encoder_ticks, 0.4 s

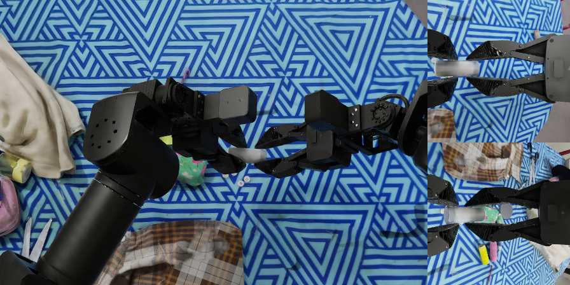R joints -40 -54 54 -110 -39 36 32, 455 -79 116, 24 69 -68, 94 -33 0, 27. L joints -51 18 -55 -80 -12 29 -82, 466 -48 114, -18 -52 -84, -95 32 0, 27. Camera 160 86 1098, 33 -9 -94, -27 -96 0
1587,1432,2667,795,1606,2462,2408,27,1462,2248,1425,1138,1915,2378,1120,27

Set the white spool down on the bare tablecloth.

1589,1429,2666,795,1607,2459,2409,15,1462,2248,1425,1138,1915,2378,1120,50
